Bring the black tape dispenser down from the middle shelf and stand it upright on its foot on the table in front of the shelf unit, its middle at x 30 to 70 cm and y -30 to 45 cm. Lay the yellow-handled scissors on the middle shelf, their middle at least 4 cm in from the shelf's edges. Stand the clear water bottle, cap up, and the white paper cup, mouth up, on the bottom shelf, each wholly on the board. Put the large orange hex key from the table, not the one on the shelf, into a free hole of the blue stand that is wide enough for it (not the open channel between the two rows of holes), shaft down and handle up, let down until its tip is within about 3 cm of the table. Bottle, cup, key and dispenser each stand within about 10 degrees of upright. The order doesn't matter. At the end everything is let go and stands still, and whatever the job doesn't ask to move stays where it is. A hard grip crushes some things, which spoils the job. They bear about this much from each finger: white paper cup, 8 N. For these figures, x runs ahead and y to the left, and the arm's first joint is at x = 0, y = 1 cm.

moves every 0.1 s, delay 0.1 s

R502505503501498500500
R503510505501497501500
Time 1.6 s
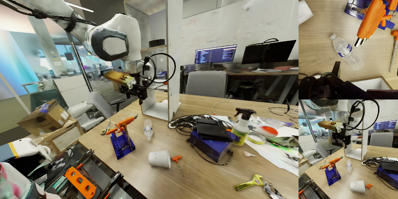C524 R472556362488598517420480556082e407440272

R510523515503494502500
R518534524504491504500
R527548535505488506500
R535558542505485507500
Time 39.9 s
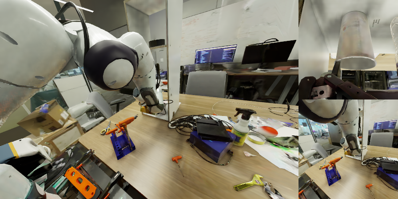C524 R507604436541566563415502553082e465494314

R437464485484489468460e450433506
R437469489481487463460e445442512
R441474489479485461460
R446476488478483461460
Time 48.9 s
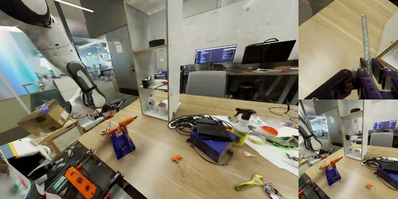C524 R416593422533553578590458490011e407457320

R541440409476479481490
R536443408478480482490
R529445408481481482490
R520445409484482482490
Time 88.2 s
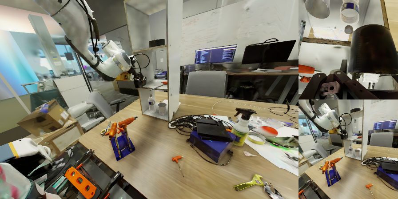C524 R473547439535576555413505548064e423451306

R501484484499502498490
R501484488
R500486493
R500490498
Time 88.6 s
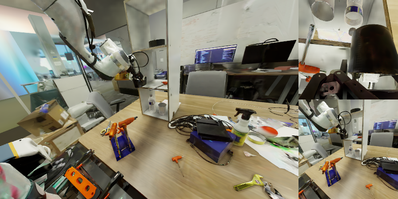C524 R473545435537576553414507550064e421449303

R500496501
R501501503
R501504504
R501504504
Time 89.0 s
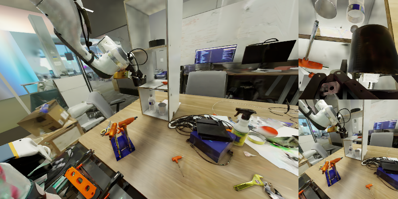C524 R473542434538576553414508550064e419448301

R501503504
R501503504
R501502505
R500501505
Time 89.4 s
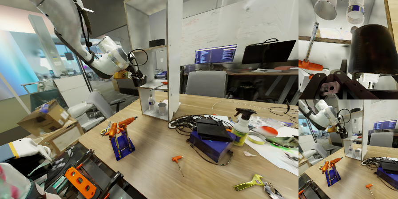C524 R473543434537576553414507551064e419448302

R500500505
R500498505
R501498505
R501498503
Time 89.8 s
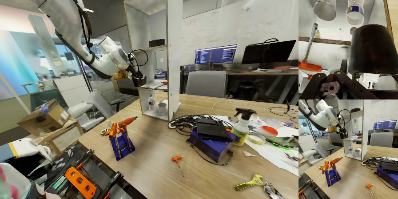C524 R473543435537576553414507550064e420448302

R501499502
hold
hold
hold
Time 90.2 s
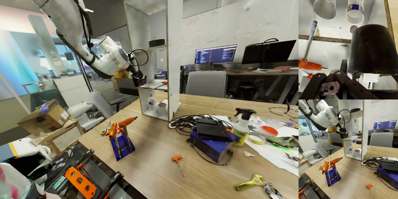C524 R473543435537576553414507550064e420449302

hold
R495504497499502501490
R492508494498505502490
R482521486496512505490
R473533478493518507490
R464551474491524507490
R461562472490528507490
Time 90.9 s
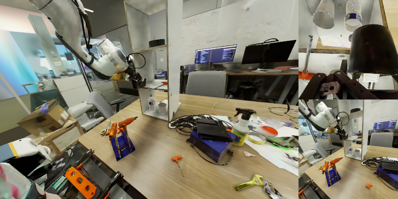C524 R469549433538580547418504558064e419449304

R466573477492529505490
R472583481493529503490
R480590487495528500490
R488590494497528497490
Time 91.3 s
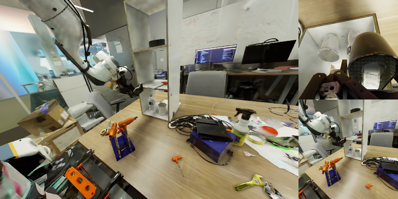C524 R457568428541586530436504577063e418452311

R492585500500527493490
R493580503502526490490
R492573502504524487490e476546554
R491568500505522485490e469546549
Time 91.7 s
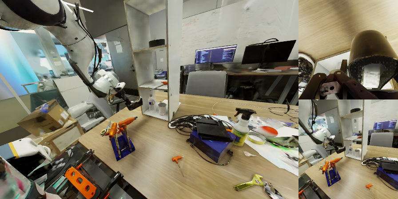C524 R450595426548586517458506590063e417463326

R492559498505520484490
R493552497505518483490
R499543498505514485490
R506536499504512486490
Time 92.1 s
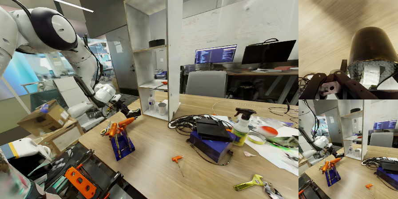C524 R443616424557581509477506597063e411476338

R513529501503507488490
R518524502502504490490
R519517502502502491490
R517512501502501492490
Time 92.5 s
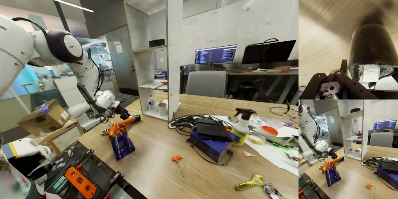C524 R442627424562579506484506599063e408485344

R514506500502501493490
R511503499501500493490
R510505498501500494490
R510506497501500494490
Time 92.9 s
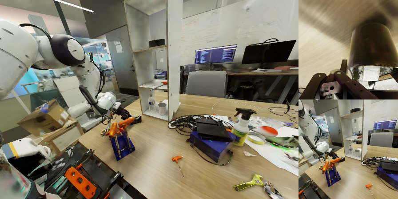C524 R444629425563578506485505599063e408488345

R510508497501500494490
R510509497501500494490
R510509497501500494490
R510509497501500494490
R510509497501500494519
R510509497501500494519
R510509497501500494519
R509509496501500494513
